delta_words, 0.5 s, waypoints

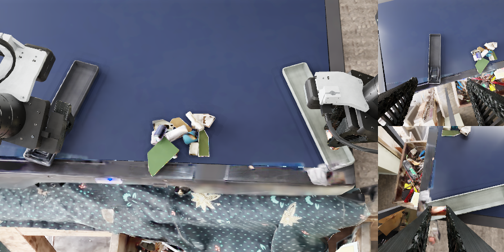R 182 779 428, -50 87 -6, -3 5 100, 28. L -248 706 431, 19 84 51, 94 -1 -34, 94. Camera 940, -4 87 50, 100 5 0

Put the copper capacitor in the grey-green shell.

R right 2 down 18 away 6 tipaway 2 cw 1 close 4 L right 0 open 1
